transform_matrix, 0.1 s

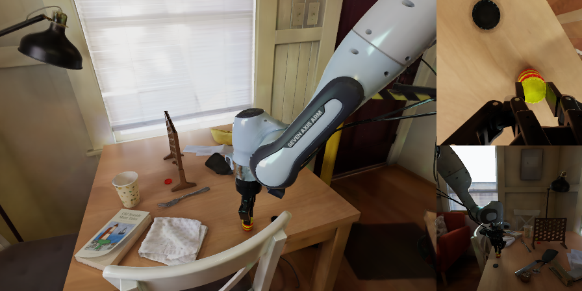R 603 15 46, 1 -1 -100, -14 99 -1, 31. Camera 422 516 584, 42 -78 -47, -89 -45 -6
matrix: -0.990 -0.139 0.006 0.603 -0.139 0.990 -0.007 0.015 -0.005 -0.008 -1.000 0.046; gripper: 0.031

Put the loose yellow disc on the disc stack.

matrix: -0.991 -0.137 0.003 0.602 -0.137 0.991 -0.004 0.016 -0.002 -0.004 -1.000 0.047; gripper: 0.005
